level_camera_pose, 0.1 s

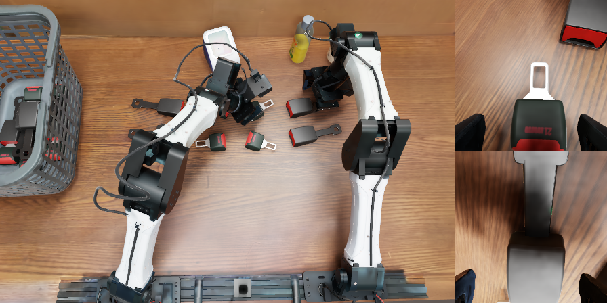R 253 837 480, -25 97 0, 24 6 -97, 73. L 85 829 461, 58 72 37, 49 5 -87, 66. Camera 888, 1 94 35, 100 -1 0
R563709370475597500524506403073 L521707365558572537549505413066

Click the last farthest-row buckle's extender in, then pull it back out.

R563719368475596492524498403073 L521719363556577530549498413068
